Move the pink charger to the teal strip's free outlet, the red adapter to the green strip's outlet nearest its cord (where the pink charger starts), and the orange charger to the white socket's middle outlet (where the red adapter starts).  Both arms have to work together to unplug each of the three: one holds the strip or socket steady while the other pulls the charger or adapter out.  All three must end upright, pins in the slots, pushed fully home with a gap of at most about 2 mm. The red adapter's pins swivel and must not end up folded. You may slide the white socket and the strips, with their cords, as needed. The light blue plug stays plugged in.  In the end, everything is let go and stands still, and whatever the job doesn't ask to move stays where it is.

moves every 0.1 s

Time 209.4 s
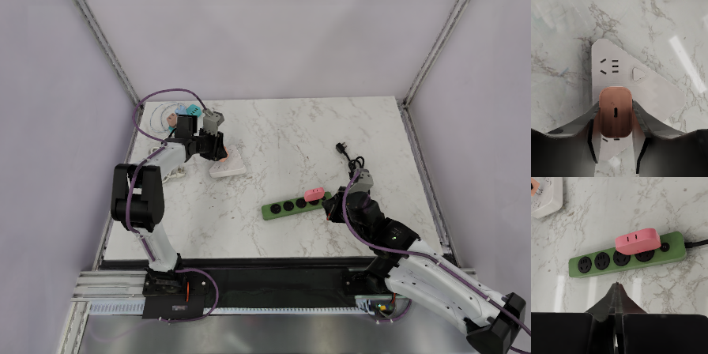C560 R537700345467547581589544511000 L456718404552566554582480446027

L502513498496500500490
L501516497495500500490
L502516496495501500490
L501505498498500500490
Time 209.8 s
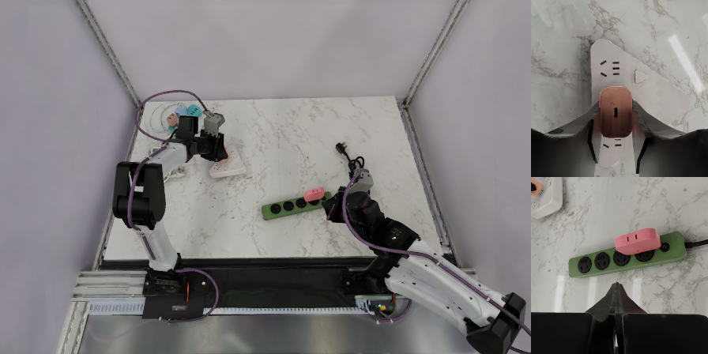C560 R537700345467547581589544511000 L456721404552567553581479446027

L502501499499501500490
L502501499
L502501499
L502501499
L502501499
L502501499
L502501499
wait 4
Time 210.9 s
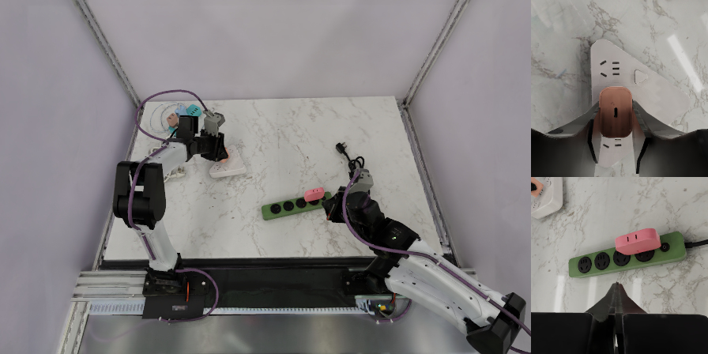C560 R537700345467547581589544511000 L456721404553567552581478446027

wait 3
L500514491496500501490
L500527484493499501490
L500533481492499501490
L500544472487499502490
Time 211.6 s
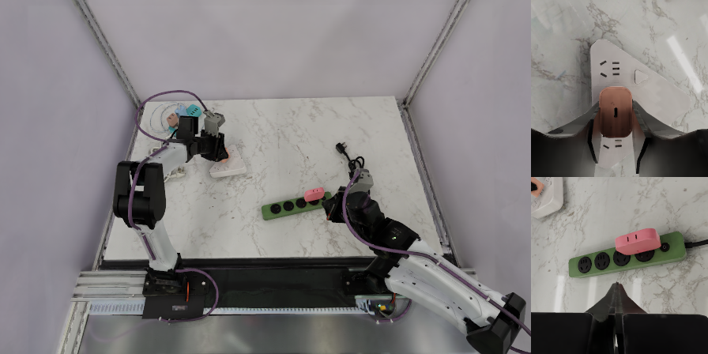C560 R537700345467547581589544511000 L457721405554566553581478445027

L498555462481499503490
L497557460479499505490
L496552462480499505490
L495551462480498506490
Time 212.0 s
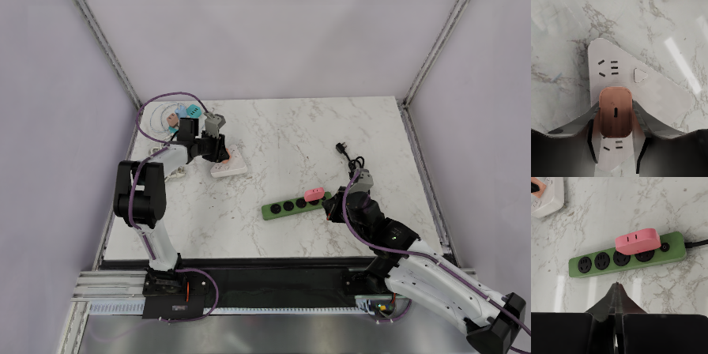C560 R537700345467547581589544511000 L457722404555565553580477444027

L495551462480498506490
L495551462480498506490
L495538472485498505490
L495525482491498504490
L495511491496497503490
L495497500501497502490
L495498499500497502490
L495499499500497502490
L495499499500497502490
L495499499500497502490
L495499499500497502490
L495499499500497502490
L495499499500497502490
L496499498500498502490
L496499498
L497499498
L498499498
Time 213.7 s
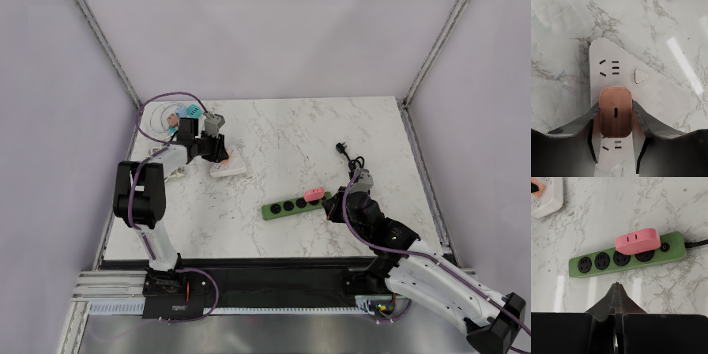C560 R537700345467547581589544511000 L457722404553566554581478446027

hold
hold
hold
hold
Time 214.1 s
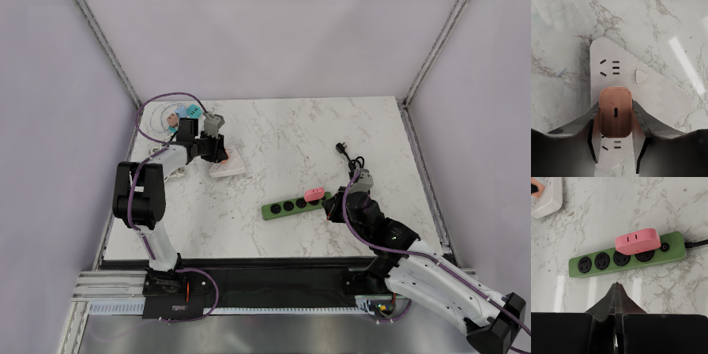C560 R537700345467547582589544511000 L456722404552566554582479447027

hold
L501497500501500499533
L501495501501500499533
L501489501503500499531
L502479506506501499500
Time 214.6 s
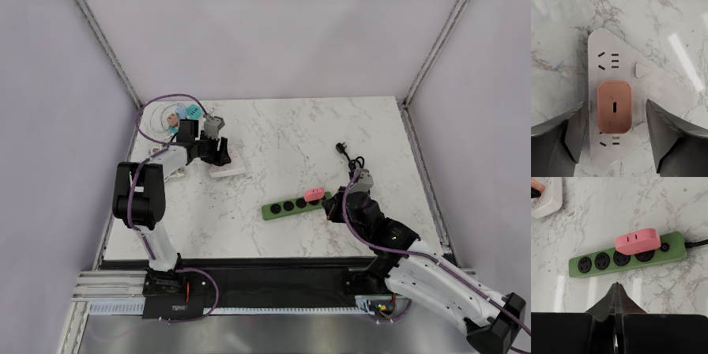C560 R537700345467547582589544511000 L456723402551568552582478447059

L500472505506501498500
L498468503505501498500
L494462498503501499500
L492457495502501499500
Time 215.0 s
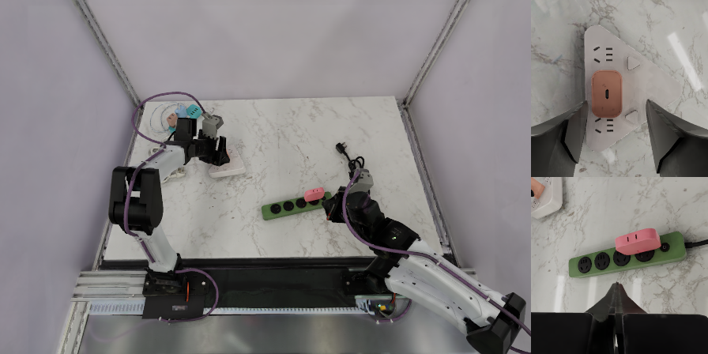C560 R537700345467547582589544511000 L455718399551569552582478448059

L487450494503501498500
L483446493505502498500
L485451492505503498500
L489458491505504497500
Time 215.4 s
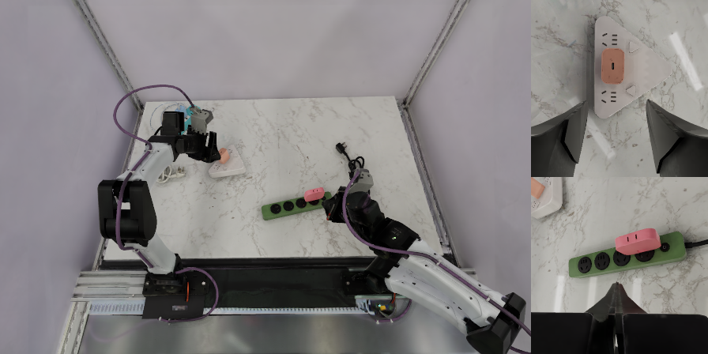C560 R537700345467547582589544511000 L448707395549569553584479450059

L497469496504504497500
L502478501504505497500
L505483506505504497500
L505483509506504497500
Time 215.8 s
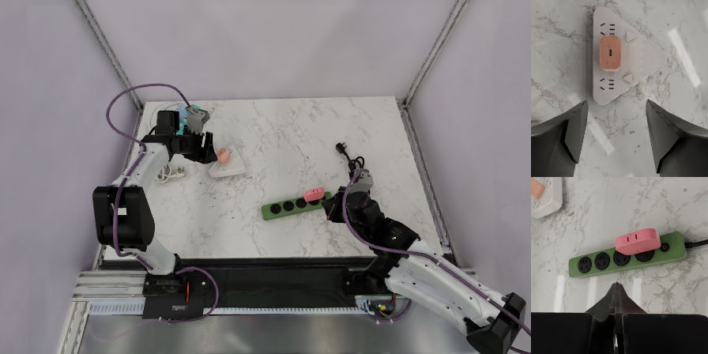C560 R537700345467547582589544511000 L447705392549570551584478450059

L505483511506504496500
L505483511506504496500
L505484510506503497500
L503490508504502498500
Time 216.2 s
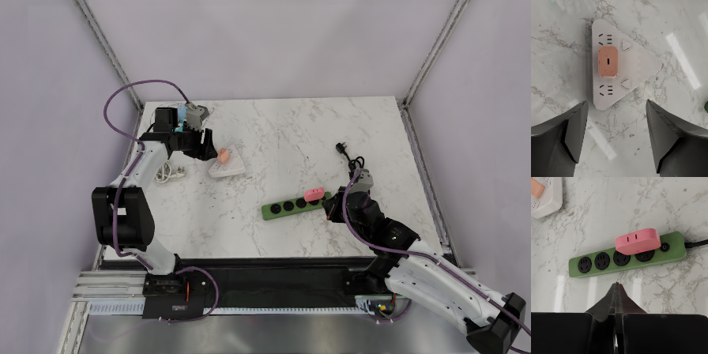C560 R537700345467547582589544511000 L448701394552567553582478447059

L502497504
L501499504
L500500504
L499500503
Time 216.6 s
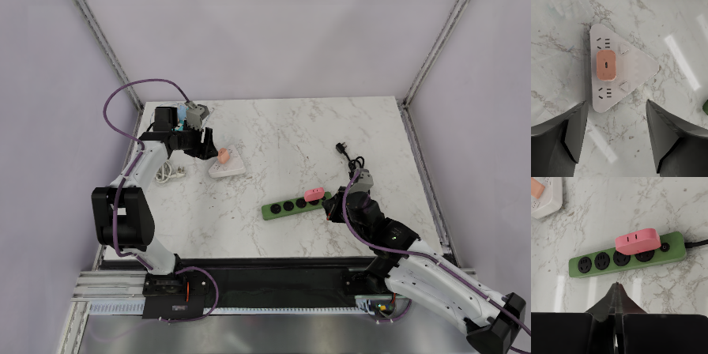C560 R537700345467547582589544511000 L448700394553566553581478446059

L499501502
L499502501
L499503501
L499503500
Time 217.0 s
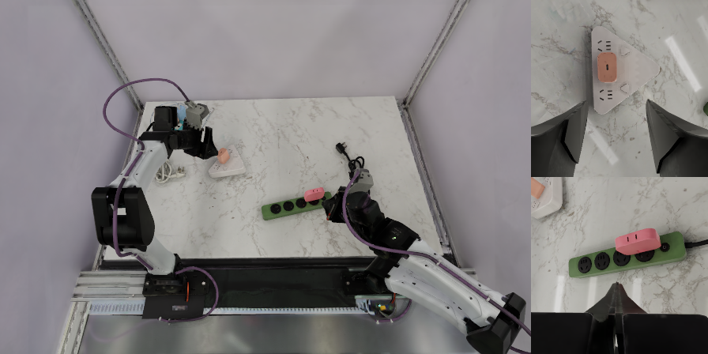C560 R537700345467547582589544511000 L448700395553565554581479446059

L499503500
L499503500
L499503500
L499503500
L500502500
hold
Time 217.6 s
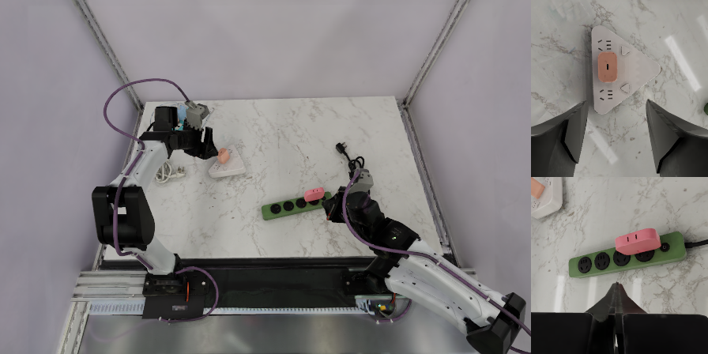C560 R537700345467547582589544511000 L448700395553566553581478446059

hold
hold
hold
hold
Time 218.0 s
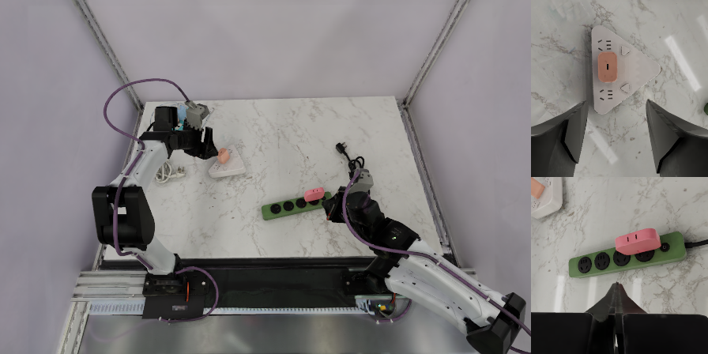C560 R537700345467547582589544511000 L448700395553566553581478446059

hold
hold
hold
hold
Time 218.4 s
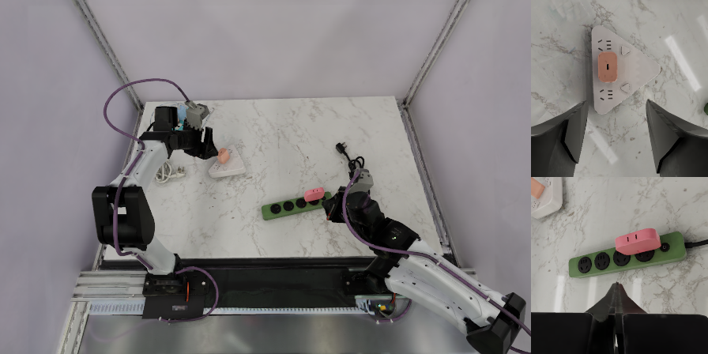C560 R537700345467547582589544511000 L448700395553566553581478446059

hold
hold
hold
hold
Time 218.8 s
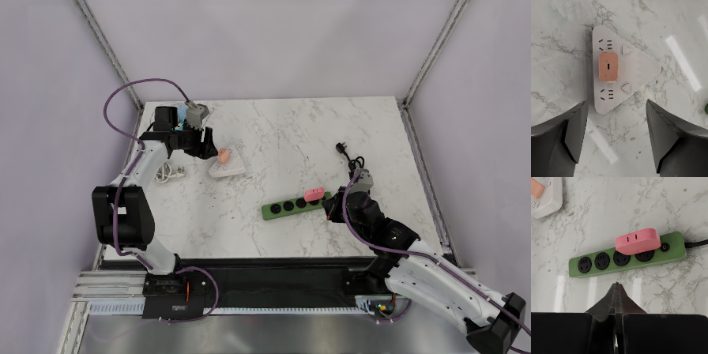C560 R537700345467547582589544511000 L448700395553566554582479446059

done
